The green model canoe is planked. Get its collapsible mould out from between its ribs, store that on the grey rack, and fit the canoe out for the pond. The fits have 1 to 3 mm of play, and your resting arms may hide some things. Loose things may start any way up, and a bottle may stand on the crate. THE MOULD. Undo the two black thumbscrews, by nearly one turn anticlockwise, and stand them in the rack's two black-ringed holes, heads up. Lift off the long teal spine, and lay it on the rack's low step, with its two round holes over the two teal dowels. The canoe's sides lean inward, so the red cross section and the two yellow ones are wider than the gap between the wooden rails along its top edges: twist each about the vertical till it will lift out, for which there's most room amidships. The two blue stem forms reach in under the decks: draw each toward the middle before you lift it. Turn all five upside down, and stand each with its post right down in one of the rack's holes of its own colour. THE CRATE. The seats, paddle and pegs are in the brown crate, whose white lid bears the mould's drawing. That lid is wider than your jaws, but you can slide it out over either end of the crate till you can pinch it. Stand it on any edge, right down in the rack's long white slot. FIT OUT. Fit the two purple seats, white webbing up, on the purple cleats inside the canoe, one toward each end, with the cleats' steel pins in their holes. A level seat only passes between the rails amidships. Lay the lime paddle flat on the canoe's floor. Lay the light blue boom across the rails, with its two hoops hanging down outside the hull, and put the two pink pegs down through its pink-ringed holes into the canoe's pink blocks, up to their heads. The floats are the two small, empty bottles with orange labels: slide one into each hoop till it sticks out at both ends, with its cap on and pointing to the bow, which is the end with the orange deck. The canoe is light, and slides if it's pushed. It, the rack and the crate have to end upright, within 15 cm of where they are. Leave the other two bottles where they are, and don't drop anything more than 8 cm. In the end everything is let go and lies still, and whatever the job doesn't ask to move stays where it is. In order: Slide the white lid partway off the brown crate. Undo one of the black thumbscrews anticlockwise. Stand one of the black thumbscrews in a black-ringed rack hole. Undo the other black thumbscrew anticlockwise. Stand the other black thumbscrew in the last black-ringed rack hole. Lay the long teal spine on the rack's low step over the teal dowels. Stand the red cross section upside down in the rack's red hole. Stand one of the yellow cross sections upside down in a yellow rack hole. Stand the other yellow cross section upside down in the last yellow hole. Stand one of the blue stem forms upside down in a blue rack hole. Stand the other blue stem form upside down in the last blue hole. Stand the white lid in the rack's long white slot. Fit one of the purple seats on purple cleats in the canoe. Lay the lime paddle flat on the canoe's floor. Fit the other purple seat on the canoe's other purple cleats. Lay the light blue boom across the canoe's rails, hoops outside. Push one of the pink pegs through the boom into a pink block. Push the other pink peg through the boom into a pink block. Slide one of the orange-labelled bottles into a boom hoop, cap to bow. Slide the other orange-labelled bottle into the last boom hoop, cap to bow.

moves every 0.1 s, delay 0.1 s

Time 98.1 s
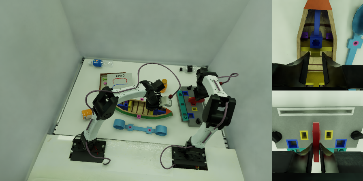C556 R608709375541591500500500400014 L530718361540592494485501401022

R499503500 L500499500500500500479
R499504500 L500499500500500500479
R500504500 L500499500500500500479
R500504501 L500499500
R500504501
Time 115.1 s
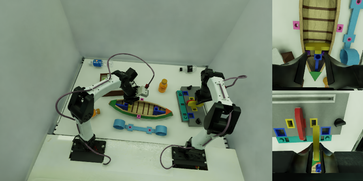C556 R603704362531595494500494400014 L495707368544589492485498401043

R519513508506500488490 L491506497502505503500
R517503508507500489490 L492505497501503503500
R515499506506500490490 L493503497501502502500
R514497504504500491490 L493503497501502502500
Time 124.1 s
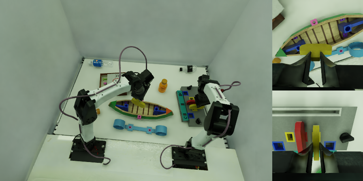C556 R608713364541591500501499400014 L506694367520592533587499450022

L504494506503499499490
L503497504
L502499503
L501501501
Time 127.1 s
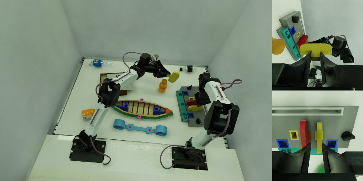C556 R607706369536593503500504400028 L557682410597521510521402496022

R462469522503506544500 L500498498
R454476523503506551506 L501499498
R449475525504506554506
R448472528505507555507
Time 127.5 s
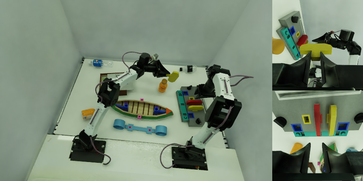C556 R600700378496600507491506401033 L557682410597521510521402495022

R448469530506508555500
R448468532507508556500
R449467533508509556500
R452466535508510556500
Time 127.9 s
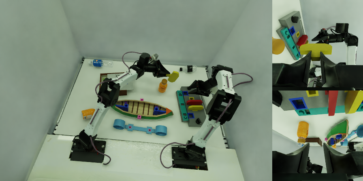C556 R590698385457589512483505402036 L557682410597521510521402495022

R456465537508511554500
R464468534508510549500
R469473530507509544500
R477476523505507534500
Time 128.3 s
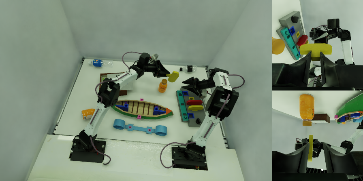C556 R579694395422558523472501404036 L557682410597521510521402495022

R480478518505505527500
R485479512504503519500
R489481508502502514500
R493484505501501510500
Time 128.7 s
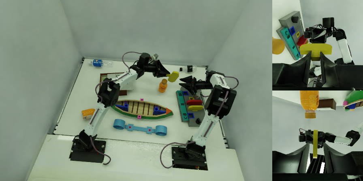C556 R576692399415544528469501405036 L557682410597521510521402496022

R494486503500501509500
R494487503500501508500
R494487502500501508500
R494489502499500507500
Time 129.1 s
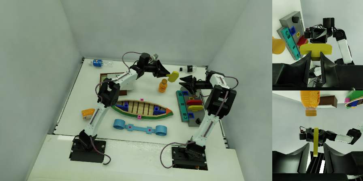C556 R576691400414542529468500405036 L557682410597521510522402496022

R495492501500500505500
R497495500499500503500 L499498500
R499496500
R501498500
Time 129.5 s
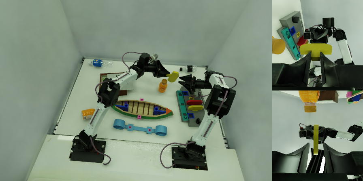C556 R574689400412538529468499405036 L557682410597521510522402496022

hold
L500498499
hold
hold
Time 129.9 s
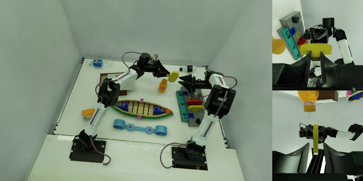C556 R574689400412537529468497405036 L557682410597521510522402496022

hold
hold
hold
hold
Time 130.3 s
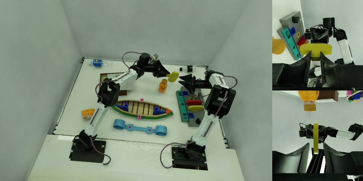C556 R574688400412537529468498405036 L557682410597521510522402496022

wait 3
R495501502
R490501504
R485500506
R480499507500499500500
R479498506
R480496504
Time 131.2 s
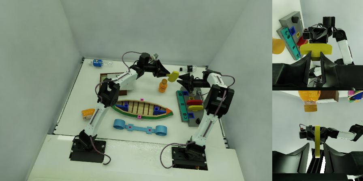C556 R571688402412538528469497405036 L557682410597521510521402495022

R484496503
R486494502
R490491500
R493490498503500499500
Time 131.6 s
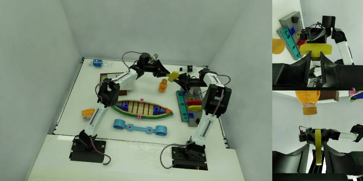C556 R567690404411537527469494405036 L557682410597521510521402495022

R496489497504500499500
R496489496504500499500
R496489496504500499500
R496489496504500499500
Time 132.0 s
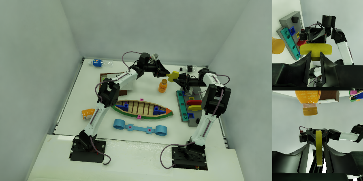C556 R566690405411537527469494405036 L557682410597521510521402495022

R497490496503500499500
R497493497
R498499499
R500503500
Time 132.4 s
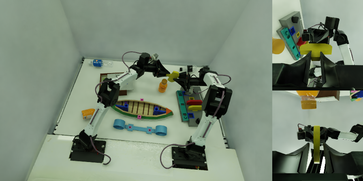C556 R565686404412537528469498405036 L557682410597521510521402495022

R500504500
R501503500
R501503500
R501503500
R501503500
R501503501
R501503501
R501503501
R501503501500500500464
R501503501500500500464
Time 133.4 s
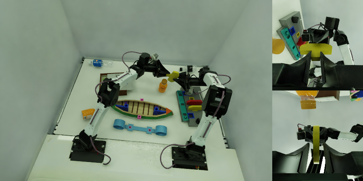C556 R565686404412537528469498405030 L557682410597521510521402495022

R500503501500500500477
R501503501500500500487
R501502501499500500486
R500502500499500500486
R501502501
R501502501
R501502501 L500501500500501500522
R500502501 L500501500500501500522
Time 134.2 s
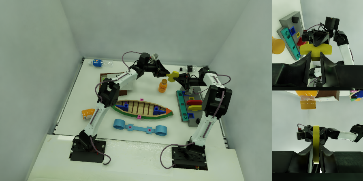C556 R565687404412537528469498405014 L557682410597521510522402495022

L500500500500501500521
hold
R500495500
R500495500
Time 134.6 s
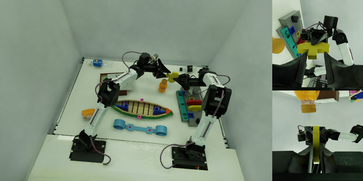C556 R565688404412538528469496405014 L557682409597521509521402495043

R500495500
R500495500 L495500503
R500495500 L489500505
R503496498501500496490 L477498507501500500500
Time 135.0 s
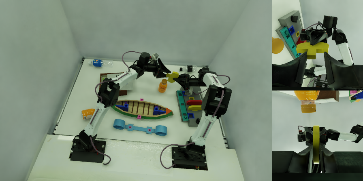C556 R565688404412538528469496405014 L557681409597521509521402495043

R506497497500499492490 L466496510501500501500
R515500493499498481490 L465504492512510507500
R522501490498496471490 L470511472523520514500
R531506485495495462490 L481523449532531520500
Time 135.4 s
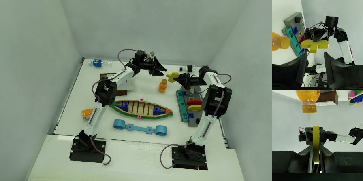C556 R567687404417548527470501405014 L547681412597524508525404486043

R538512480492494456490 L489530435537538524500
R541517475490494452490 L491533427540542526500
R543520472488493450490 L491542423539543528500
R544522471487494449490 L487555424538542531500
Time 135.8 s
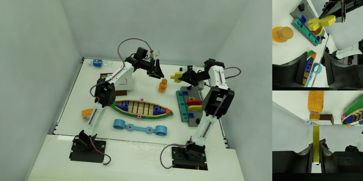C556 R577688401442579522476509403014 L545680396590541489527426439043

R545518471488493448490 L482565429537540534500
R545516472488493447490 L478564434538539534500
R545511473489492446490 L476553438541539533500
R548505475491492446490 L474545440542539531500
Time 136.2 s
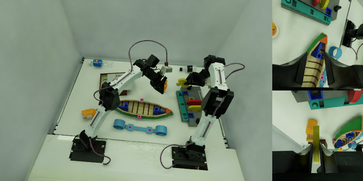C556 R587694396477597510484507402014 L544694377572566479515455412043

R551499476493492445490 L475537444544539529500
R554495477494492444490 L479537464534529522500
R555496476494493444490 L483541483525518516500
R548505483495494454490 L489539504515508510500
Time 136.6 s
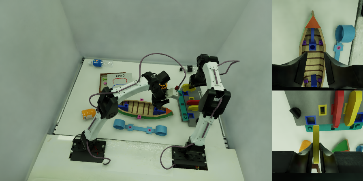C556 R597697389527596500496501400014 L539703356546587485482493402043

R541512490497496463490 L491535512509502507500
R531518497500498475490 L495522510505500504500
R523521501502498482490 L496518506503499503500
R515514503503498487490 L493517503501499504500
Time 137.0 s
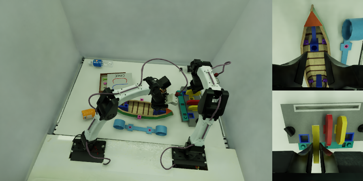C556 R604706385548588496499496400014 L539708359545589491479500402043

R512507504504498490490 L492517501500499505500
R510497504504498491490 L492515500500499505500
R509494502503498491490 L492515500499498505500
R509491499502498492490 L492514500499498504500
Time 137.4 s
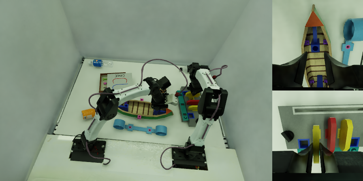C556 R605710387550587498499498400014 L538709359544589492479501402043

R509491498501498492490 L494511500499499503500
R508491496501498492490 L497507500
R508490496500498492490 L499502501
R507491496500499493490
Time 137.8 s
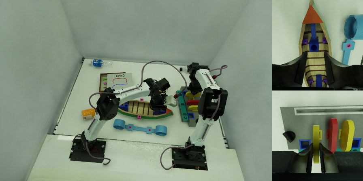C556 R606709387552586499500500400014 L536712359541591492480500402043

R506493498500499495490
R505497498500500497490
R503499498
hold
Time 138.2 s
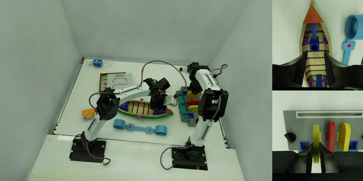C556 R607707386556583500501500400014 L536712359541591492480500402043

hold
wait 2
R501502500 L503506501499499500500
R501504500 L505511502499498499500
R502505500 L505517502
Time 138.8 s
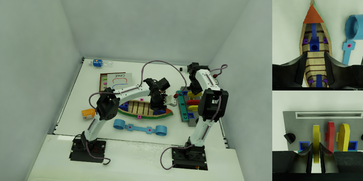C556 R607708386556583500501499400014 L537712359542590492480501402043

R502505500 L505522501499497500500
R502504501 L503524500498497500500
R501503501 L503524500
R501503501 L502521500
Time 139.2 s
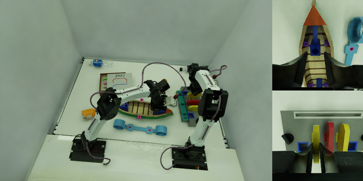C556 R607709386556583500501499400014 L537717359542590492482500402043

R501503501 L502518500
R501502501 L502513501
R501502501 L502510500
R501501501 L501508500
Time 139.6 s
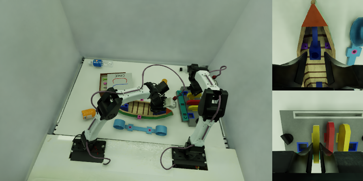C556 R607710386556583500501499400014 L538720360543590493482501402043

L500507499
L499507498
L499507498
L499507498
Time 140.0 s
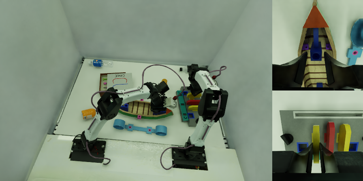C556 R607710386556583500501499400014 L538720360544590493482501402043

L499505498
L499502499
hold
L501498500
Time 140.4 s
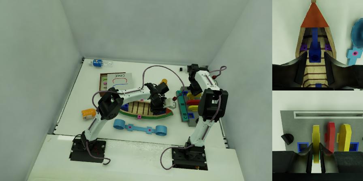C556 R608710386556583500501499400014 L538722360542590492483499401043

L501498500
L501498500
L501498500
L501498500
L501498500
hold
L501498500
R500501501 L501498500500501500460
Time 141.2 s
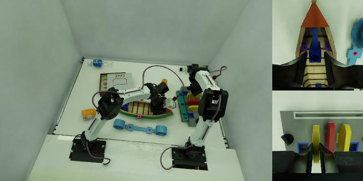C556 R608710386556583500501499400014 L538722360542590492483499401043

R501501502 L501498500500501500460
R502501502 L501498500501501500470
R502501502 L501498500501501500473
R501501502 L501498500501501500472
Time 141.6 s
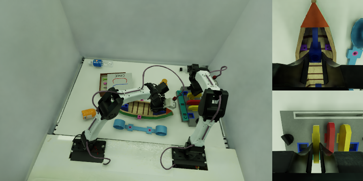C556 R608710386555583500501499400014 L538722360542590492483499401028

L501498500500501500472
hold
hold
hold
